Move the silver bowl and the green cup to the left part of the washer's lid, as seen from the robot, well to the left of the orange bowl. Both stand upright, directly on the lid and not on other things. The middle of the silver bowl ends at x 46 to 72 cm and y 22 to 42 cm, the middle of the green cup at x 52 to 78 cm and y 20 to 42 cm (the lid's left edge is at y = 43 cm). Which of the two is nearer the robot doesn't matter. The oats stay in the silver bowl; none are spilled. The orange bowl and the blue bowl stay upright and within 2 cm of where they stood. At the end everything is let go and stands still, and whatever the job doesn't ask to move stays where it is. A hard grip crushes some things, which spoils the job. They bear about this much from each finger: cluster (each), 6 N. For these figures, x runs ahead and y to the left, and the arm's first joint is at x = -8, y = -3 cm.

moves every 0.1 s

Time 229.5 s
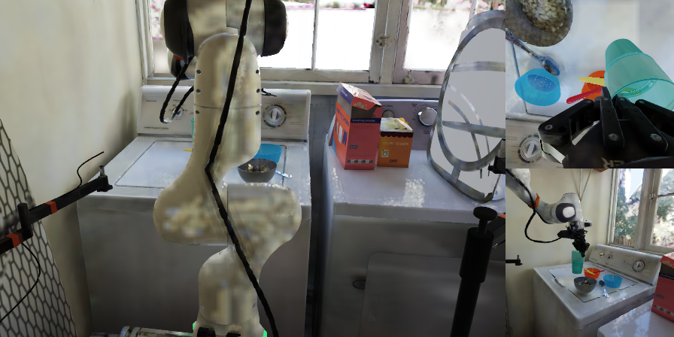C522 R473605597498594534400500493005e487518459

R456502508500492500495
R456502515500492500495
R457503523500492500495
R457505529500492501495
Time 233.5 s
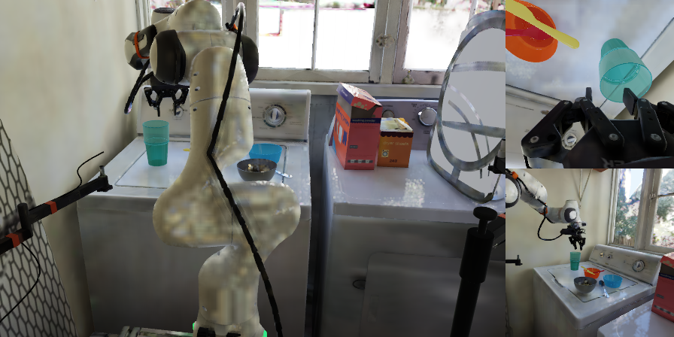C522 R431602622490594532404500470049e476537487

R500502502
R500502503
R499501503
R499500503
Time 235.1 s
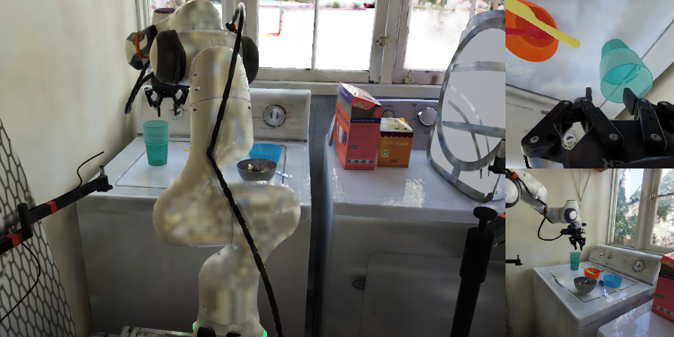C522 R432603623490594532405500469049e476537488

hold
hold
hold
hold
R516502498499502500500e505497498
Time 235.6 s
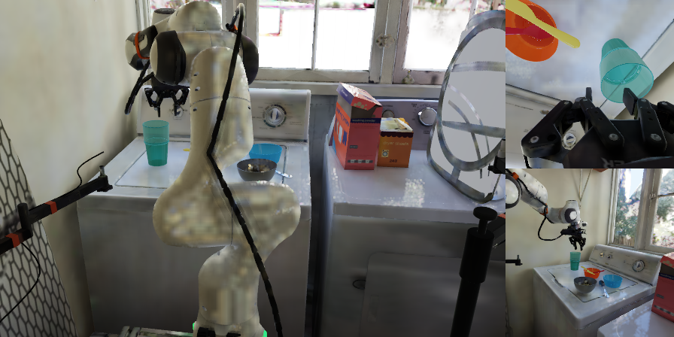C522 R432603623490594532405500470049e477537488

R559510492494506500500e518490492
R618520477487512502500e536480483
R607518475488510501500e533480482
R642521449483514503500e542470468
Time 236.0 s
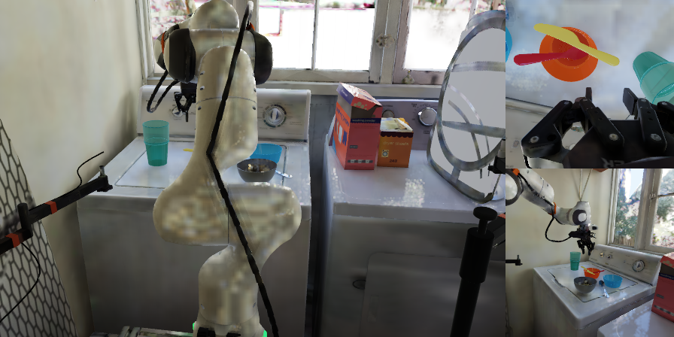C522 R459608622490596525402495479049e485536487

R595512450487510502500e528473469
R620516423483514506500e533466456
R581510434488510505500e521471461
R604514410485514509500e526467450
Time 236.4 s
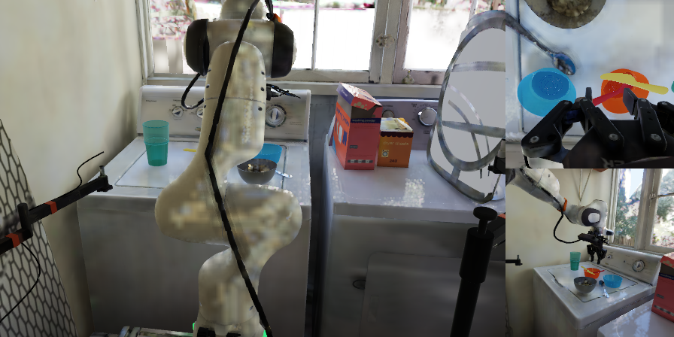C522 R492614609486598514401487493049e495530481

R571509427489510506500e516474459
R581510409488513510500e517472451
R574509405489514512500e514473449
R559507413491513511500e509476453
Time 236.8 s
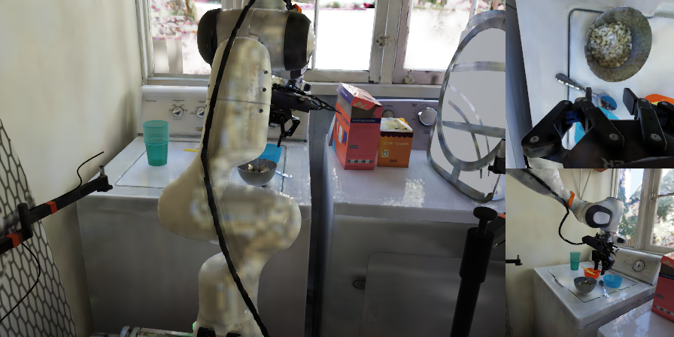C522 R518618588477597506403476508049e501525472

R534502436495508507500e502481463
R508498460497504503500
R491497476
R488497483
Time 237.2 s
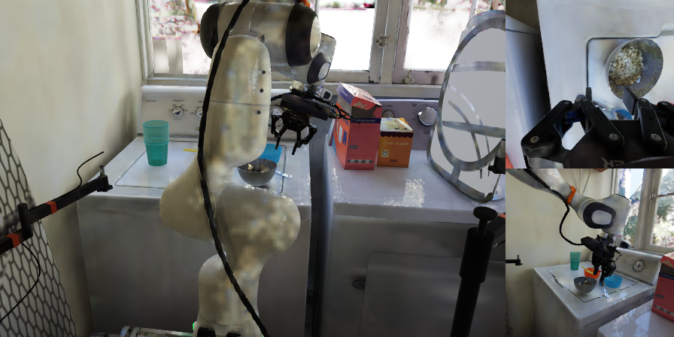C522 R525619578473596505405472513049e503522466

R492497485
R495497485
R497496487
R499497491
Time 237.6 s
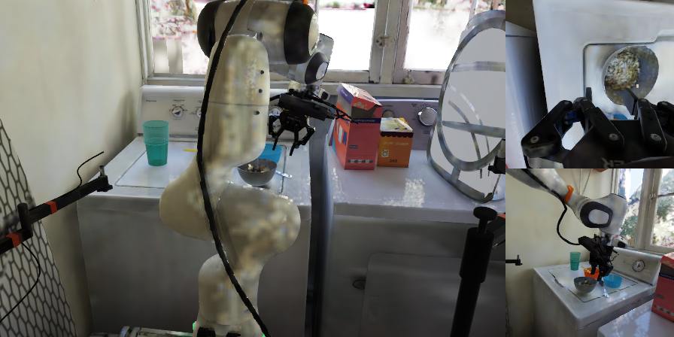C522 R523618575473596504405472512049e502521464

R500498495
R500499498
hold
hold
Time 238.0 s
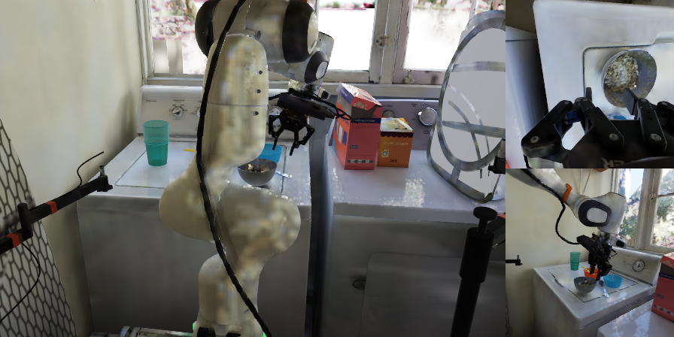C522 R523618574473596504405472514049e501521463

R500501502
R500501502
R501501502
R501501502
R501501502
R501501502
R501501502
R501501502
R501501502
R501501502
R501500502
R501500502
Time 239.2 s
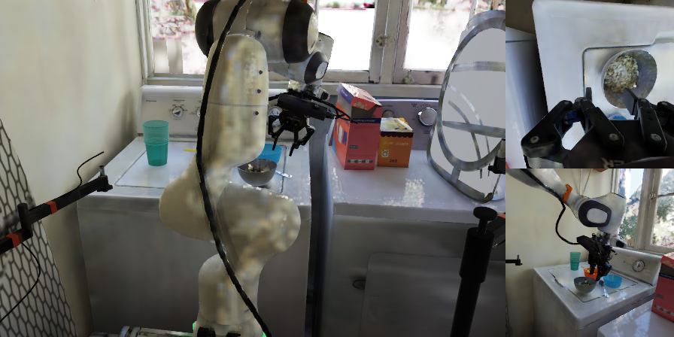C522 R523618574473596504405472514049e501521463

R501499502
hold
hold
hold
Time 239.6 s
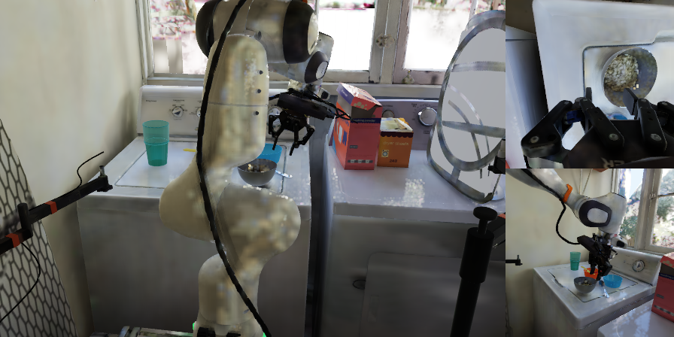C522 R523618575473596504405472514049e501521464

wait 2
R497510500
R494520501
R491529501
R488536502
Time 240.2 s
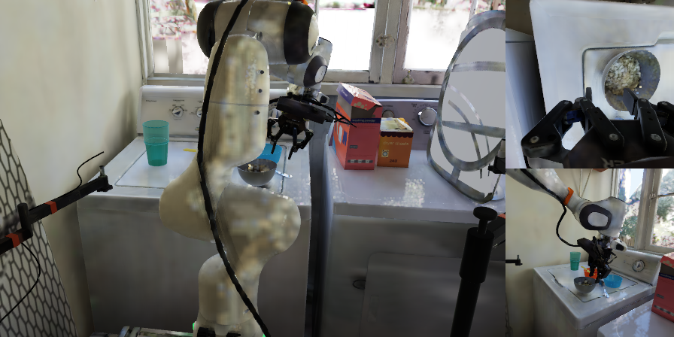C522 R522622574472596502405472514049e502522465

R488538503
R487538503
R488531503
R490525502503501499500
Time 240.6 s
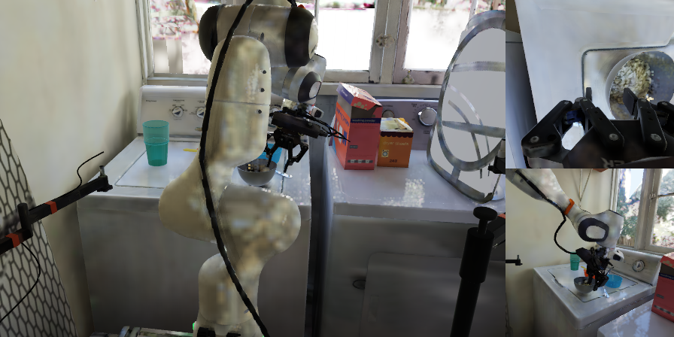C522 R519633575472596501405472514049e502524469

R493515502503501499460
R495507501503501500460
R497502501503501500460
R497501501503501500465
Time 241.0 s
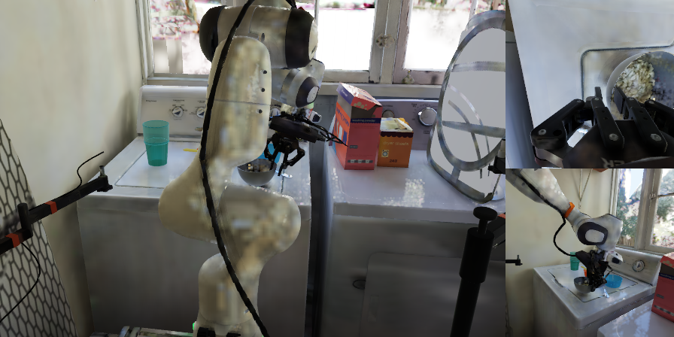C522 R518635575472596501405472514020e502524470

R498501501503500499475
R498500501503500499486
R498500500
R498499498
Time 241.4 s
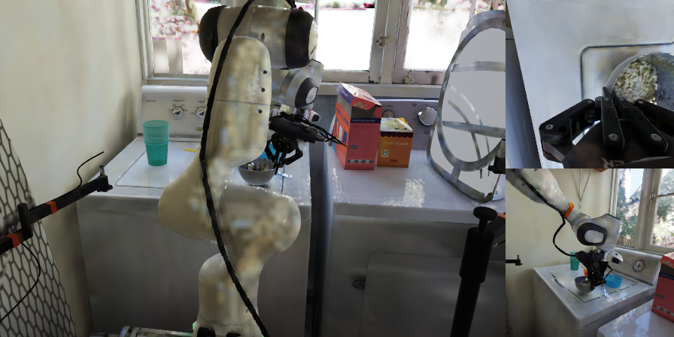C522 R518635576473596503405473514003e502524470

R498492497
R499485496
R500473497
R501462497
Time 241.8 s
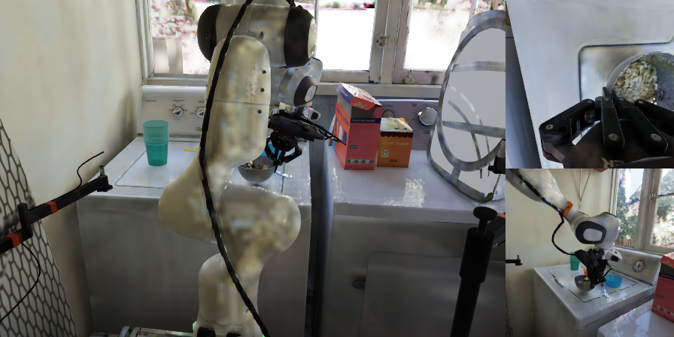C522 R517633577473596504405473514003e501523468

R500467496
R500475495
R501485496
R501492497497501501497
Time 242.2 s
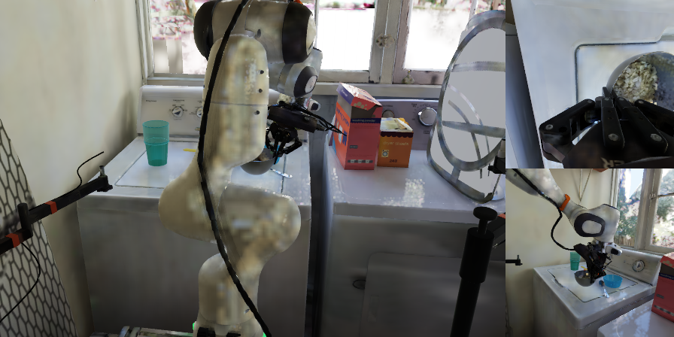C522 R517627576474596506405473513003e500521465

R502495497497501501497
R501495497497501501497
R502495498
R501495500
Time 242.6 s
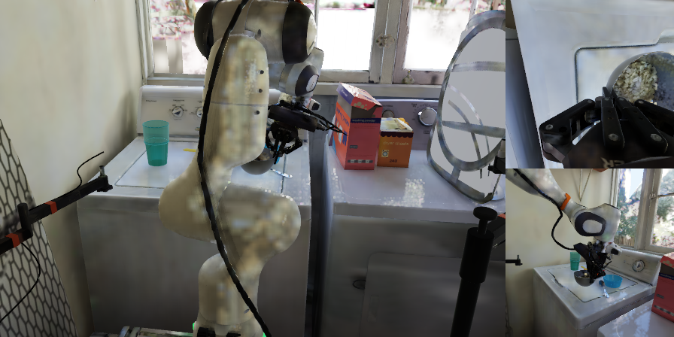C522 R517626575473596504405472514003e500521465

R501497501
R501499501
hold
hold
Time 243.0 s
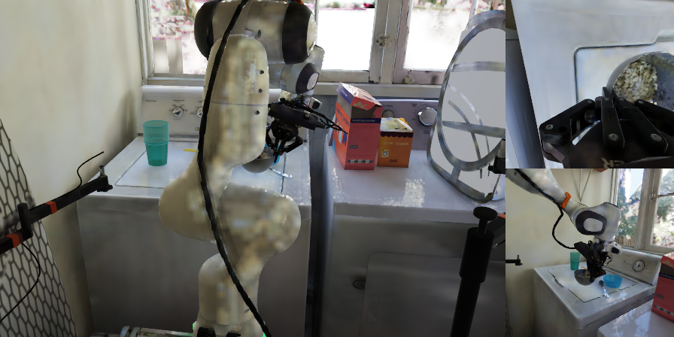C522 R517625575472596504405472514003e500521465

hold
R501502501
R501502501
R501502501
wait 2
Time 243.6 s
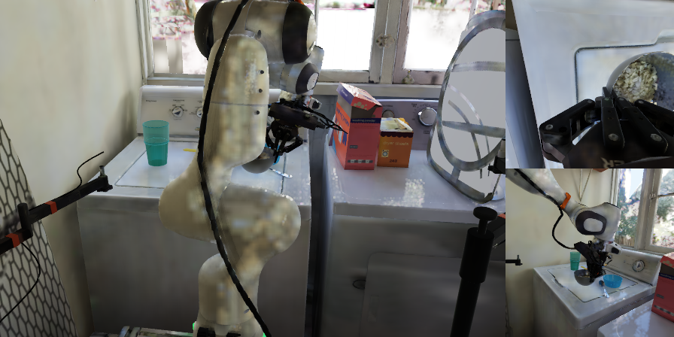C522 R517625575473596504405472514003e500521465

hold
hold
hold
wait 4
R488500502
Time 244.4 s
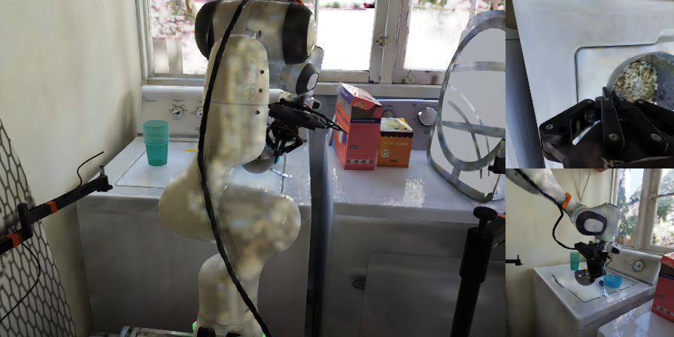C522 R517626576473596504405472514003e500522465

R475500504
R463500506
R456500507
R454501507
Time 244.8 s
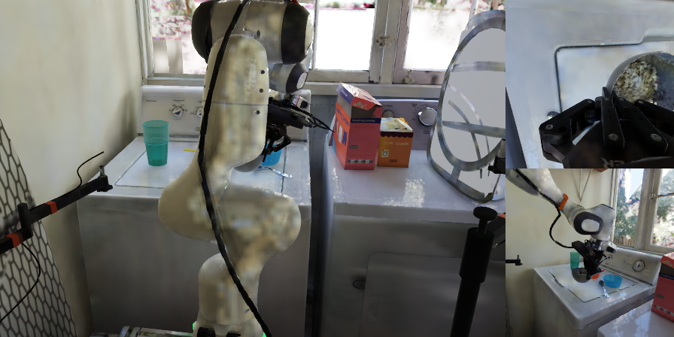C522 R507625578472596502405472514003e499522466

R454501507
R456502507
R457503506
R457503506
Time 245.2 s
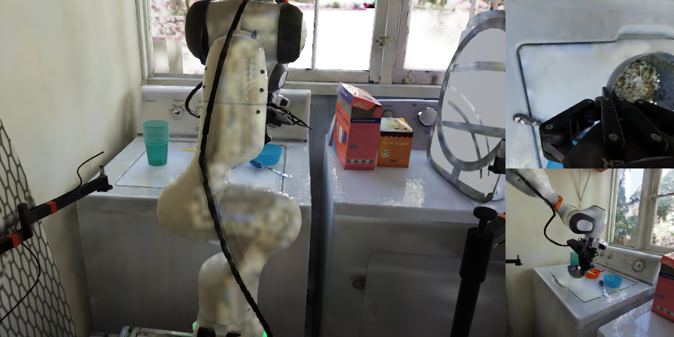C522 R493625581472596502405472514003e496522467

R457504505
R457504506
R457504506
R456504507
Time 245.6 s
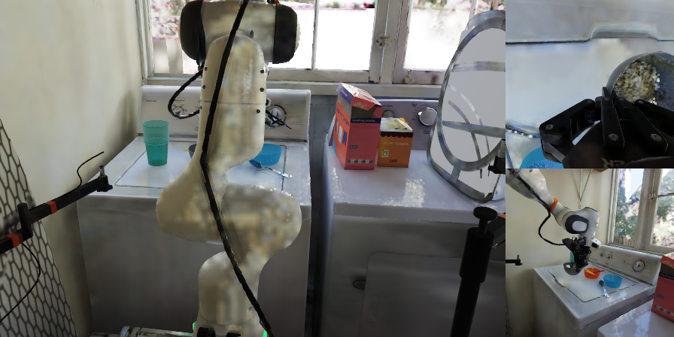C522 R479625582472596502405472514003e493522468

R456504508
R456503509
R456502511
R456502512
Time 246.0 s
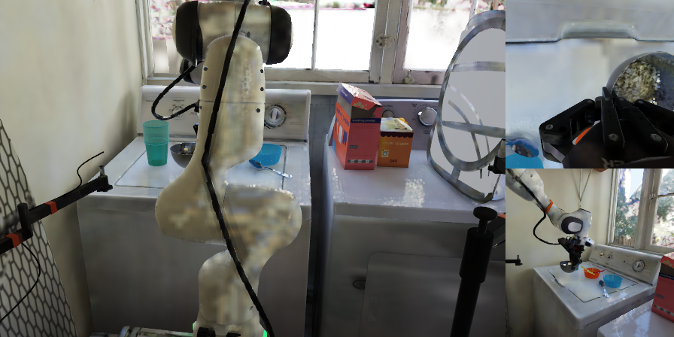C522 R465625584472596502405472514003e491523469

R456503512
R457507512
R457511512
R465520511
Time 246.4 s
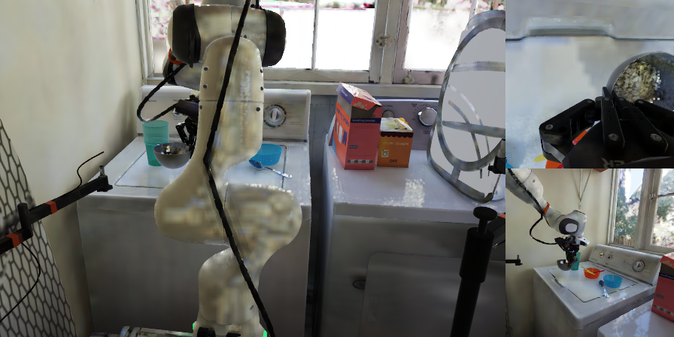C522 R452626586473596502405473514003e488524473

R473528510
R485530508
R493528507
R498518505
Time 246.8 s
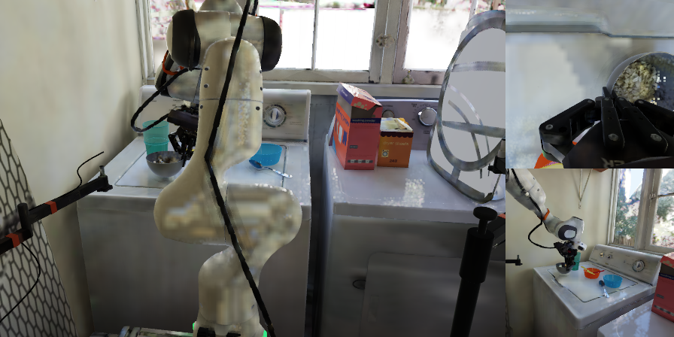C522 R447634588472596502405472514003e487527477

R499510504
R499503503
R499502502
R499502502502500500540
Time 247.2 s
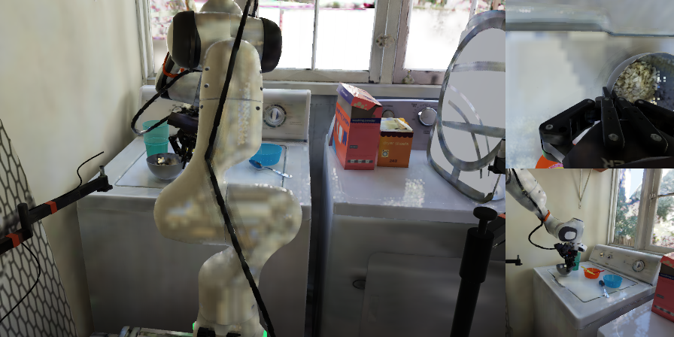C522 R447635588472596502405472515005e487528478

R499501502502500500540
R499501501502500500540
R499501499501500499532
R503491498500500499523
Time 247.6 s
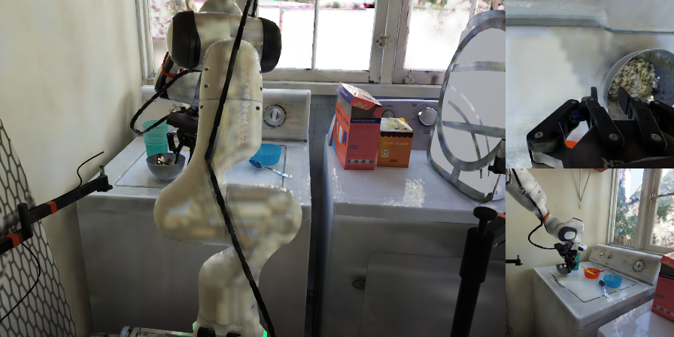C522 R446635589472596504405472514040e487528478

R508481497500500499513
R514463496
R518448494
R521436490498500500540
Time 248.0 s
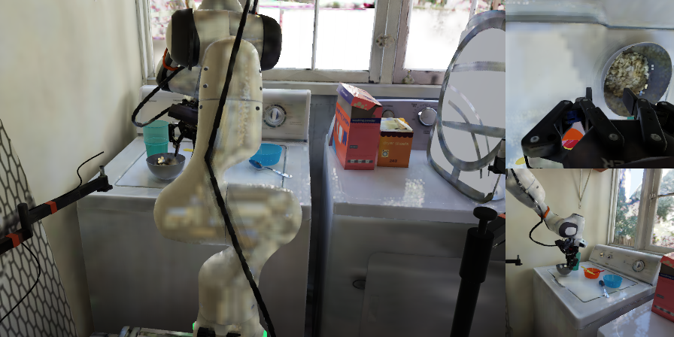C522 R448627591473596506405472514051e487526475

R523431488498500500540
R518449488498500500536
R511470488497499500526
R505489489497499501517
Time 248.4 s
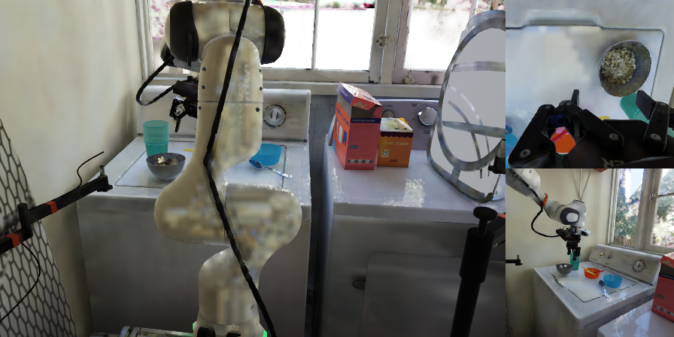C522 R453612590473596507405473514085e488523469

R503499490497499501508
R503500491497499501500
R503500491497499501500
R502500493
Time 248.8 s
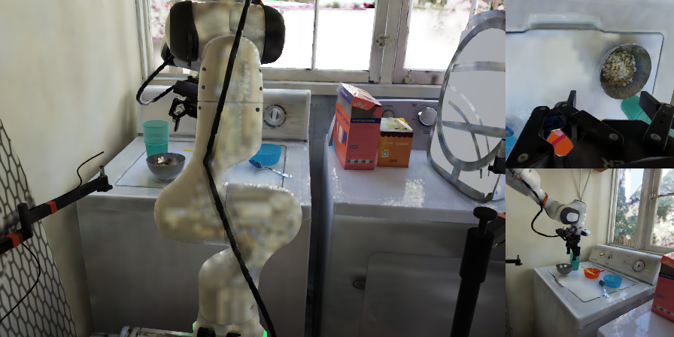C522 R453612589474596505405473514088e488523469

R501499495
R500498497
R499497498
R499497499
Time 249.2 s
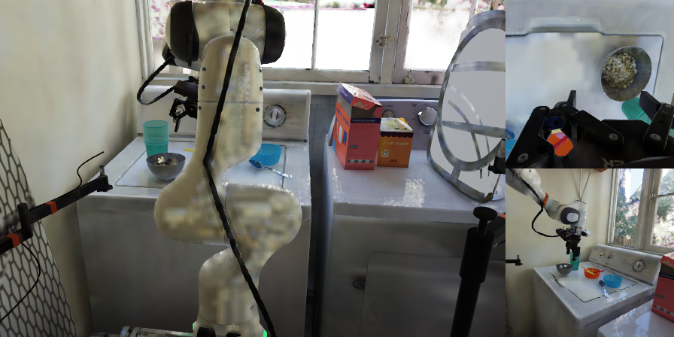C522 R454612588473596504405473515088e488523469

R500497499
R500498499
hold
hold
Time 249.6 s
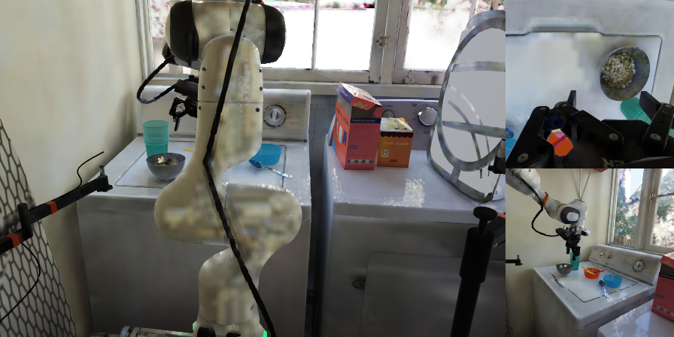C522 R453612588472596504405472514088e488522469

hold
hold
hold
hold
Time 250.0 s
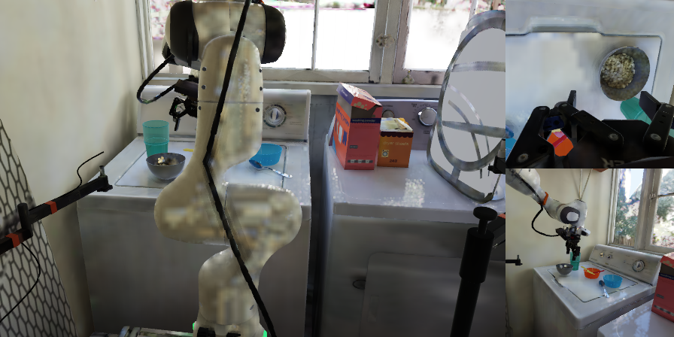C522 R453612588472596504405472514088e488522469

hold
hold
hold
hold
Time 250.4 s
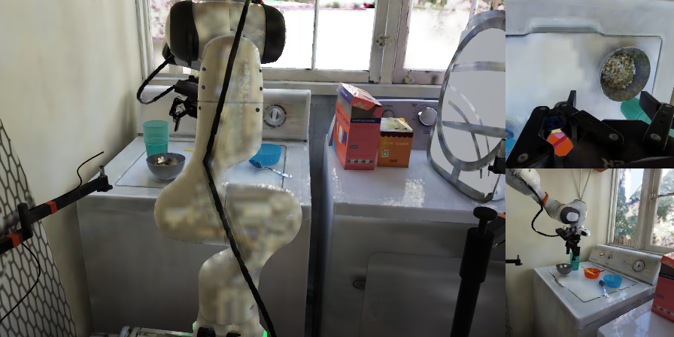C522 R453612588473596504405472514088e488522469

hold
hold
hold
hold
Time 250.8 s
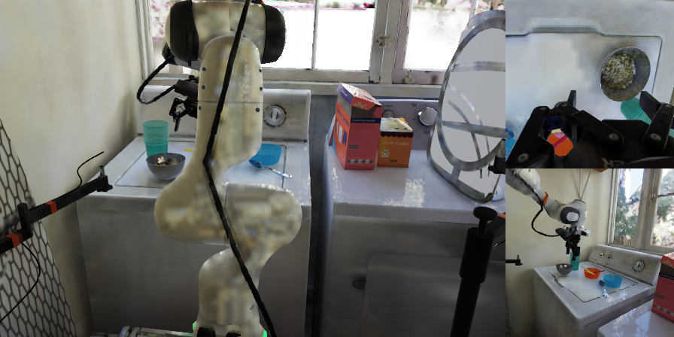C522 R453612588473596504405472514088e488522469

done
